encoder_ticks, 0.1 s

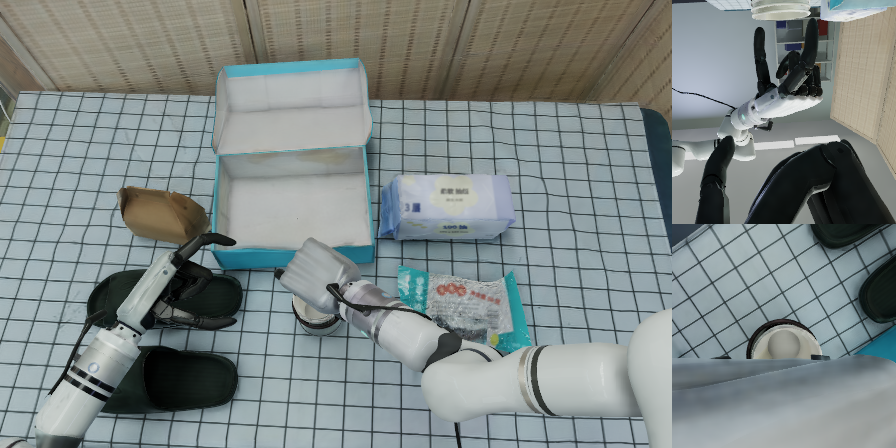R joints 79 -77 12 -99 -29 35 -63, 406 4 138, -20 14 -97, 58 81 0, 98, tips -26 71 137, -35 155 140, -31 78 85, -43 79 67, -60 77 59. L joints -32 -75 -11 -98 79 61 -38, 402 119 233, 4 -100 5, 100 4 5, 96, tips 15 72 140, 25 154 146, 30 81 88, 41 81 70, 55 84 57. Camera 221 -28 870, 38 0 -92, -2 -100 -1
2946,1175,2182,919,1718,2443,1334,98,-26,71,137,-35,155,140,-31,78,85,-43,79,67,-60,77,59,1682,1196,1924,929,2949,2738,1620,96,15,72,140,25,154,146,30,81,88,41,81,70,55,84,57

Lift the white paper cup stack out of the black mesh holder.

2941,1161,2181,932,1710,2446,1335,98,-26,71,137,-35,155,140,-31,78,85,-43,79,67,-60,77,59,1682,1196,1924,929,2949,2738,1620,96,15,72,140,25,154,146,30,81,88,41,81,70,55,84,57
